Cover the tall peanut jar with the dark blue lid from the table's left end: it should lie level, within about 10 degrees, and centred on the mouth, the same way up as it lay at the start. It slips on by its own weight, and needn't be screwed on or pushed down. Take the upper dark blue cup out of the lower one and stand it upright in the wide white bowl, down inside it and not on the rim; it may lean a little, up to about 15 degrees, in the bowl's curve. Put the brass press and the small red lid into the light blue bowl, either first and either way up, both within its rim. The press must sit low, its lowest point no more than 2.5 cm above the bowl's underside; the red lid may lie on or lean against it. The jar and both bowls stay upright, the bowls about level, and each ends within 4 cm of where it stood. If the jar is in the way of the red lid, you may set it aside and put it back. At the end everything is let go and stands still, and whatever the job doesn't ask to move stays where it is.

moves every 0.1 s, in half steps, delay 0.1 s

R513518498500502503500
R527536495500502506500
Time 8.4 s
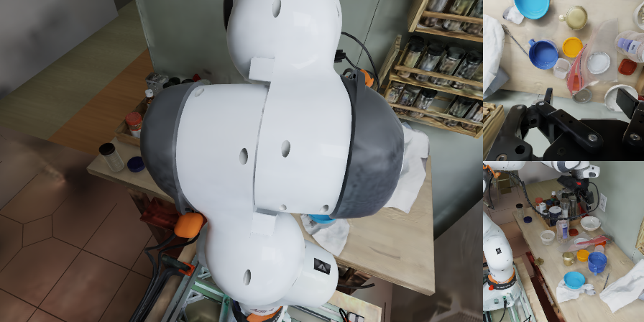C551 R536620414510599509404507527087e504545291

R544558495500504508500
R555574495502504510500
R558578495502504510500
R558580495500504511460
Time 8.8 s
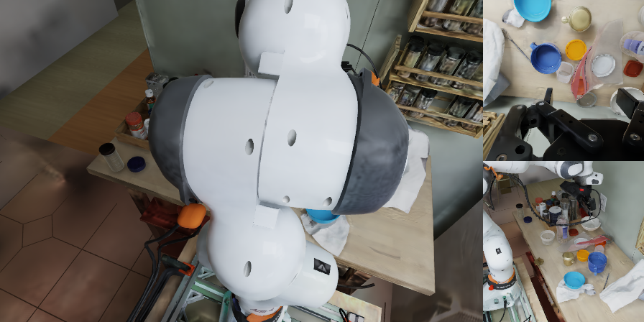C551 R543629412507599507405505530087e506544293

R558578495502504513460
R555574498503504511460
R557576496503504511460
R557576496503504511466
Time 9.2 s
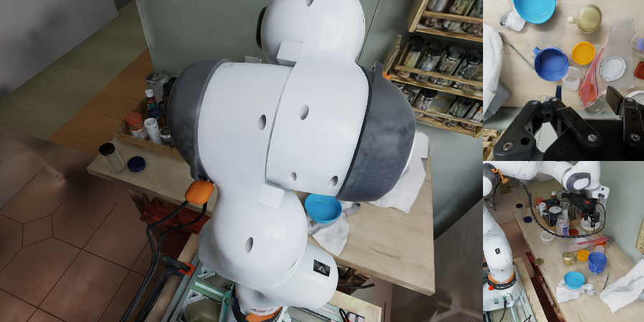C551 R550639411503600506405500533058e509544297

R555574498503504511476
R557576496503504511487
R558578498503504511500
R558576498503504511500
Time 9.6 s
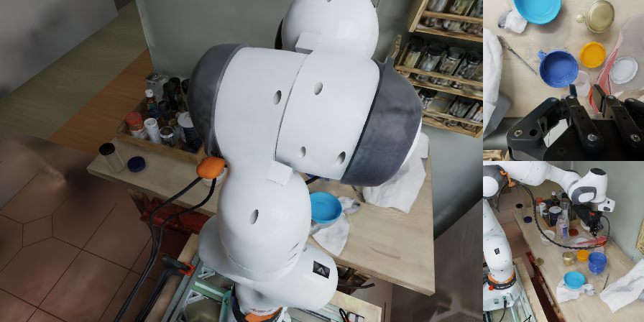C551 R559652410497600506407495536029e513545304

R558576498503504511500
R559576499503504511500
R559574499502504510500
R558572501502504510500
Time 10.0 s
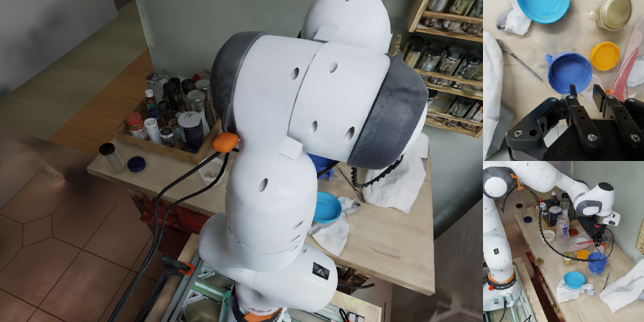C551 R566662408492600506408490538029e517546310

R555566503503502508500
R551556508503502508500
R545546511503502506500
R538532512
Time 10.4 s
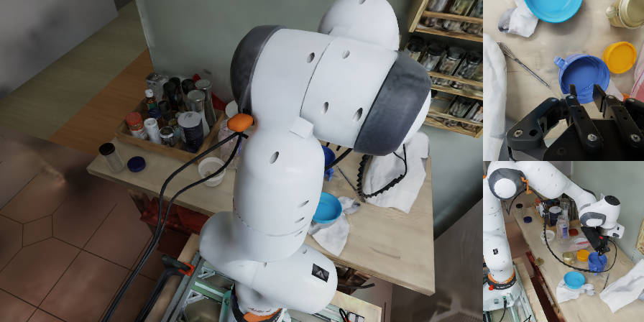C551 R574673406487599506410486541029e522548317

R533526512504500504500
R528520511
R526516511
R524514510503500503500
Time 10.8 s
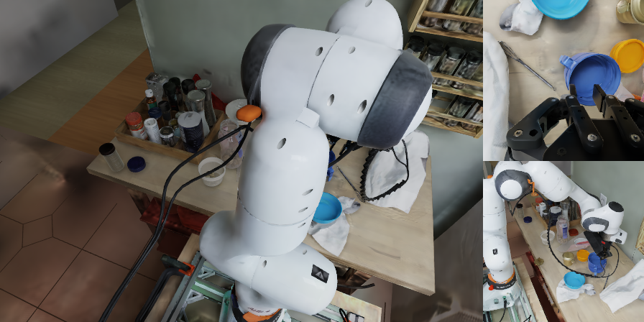C551 R577677407486599506410485541029e525550321

R523514508
R523514508
R523514508503500503500
R520510508
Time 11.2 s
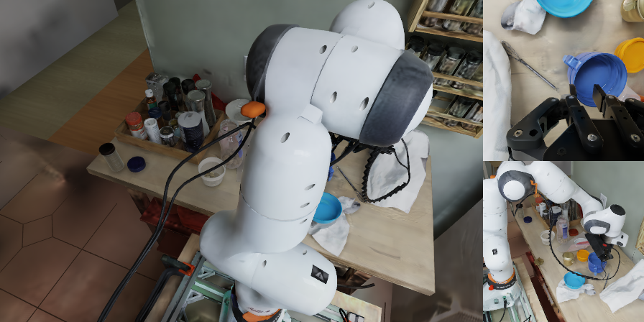C551 R578679406485599506411484542029e526550323

R516504510
R513500510
R510498510
R510498510
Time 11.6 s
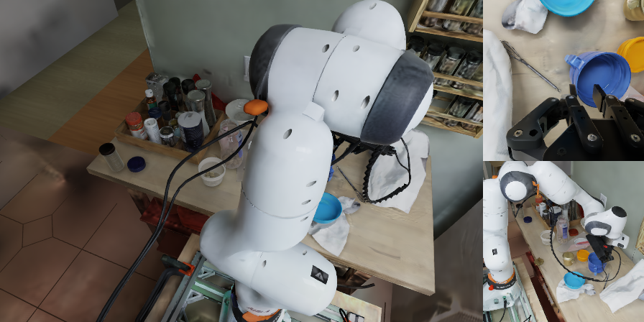C551 R579680406484599506411483542029e527551324

R511498508
R510498507
R507500504
R504500501
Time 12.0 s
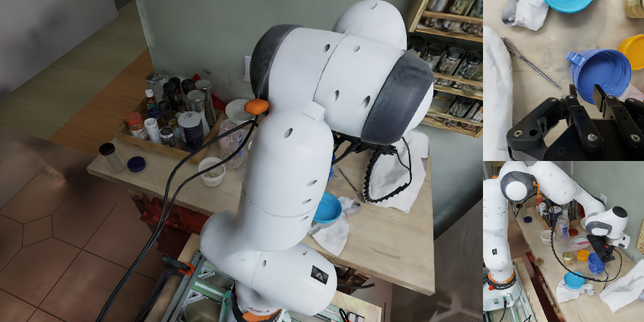C551 R580680407484598507411482542029e527551324

hold
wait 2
R496518501
R493534502
R490550502
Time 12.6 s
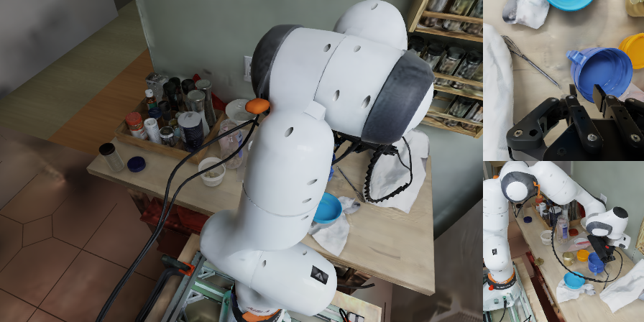C551 R581681408484598507411482542029e528552326

R487556502
R484552502
R483544500
R483526500
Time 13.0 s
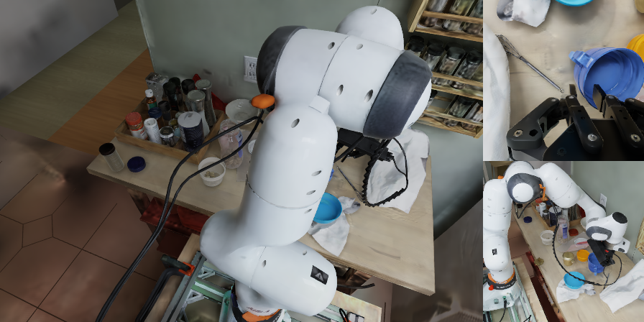C551 R581688408484598507411482542029e530554329

R484520499
R484516499
R484518499
R483520497
